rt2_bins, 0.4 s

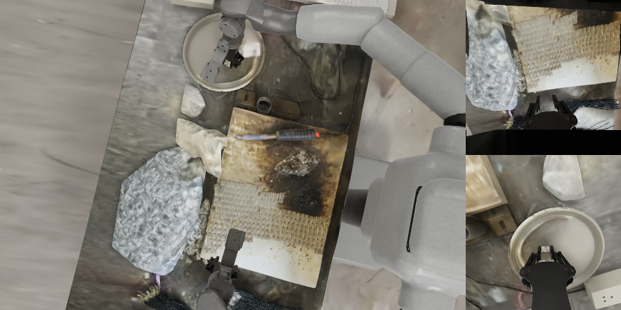R 544 -333 -2, 5 17 -98, 97 -24 0, 22. L 405 250 104, -1 -17 -99, -100 7 -1, 32. Camera 432 45 1312, 2 -8 -100, -97 -25 0

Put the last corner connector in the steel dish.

0 128 128 128 128 128 128 203 128 128 128 128 128 128 139
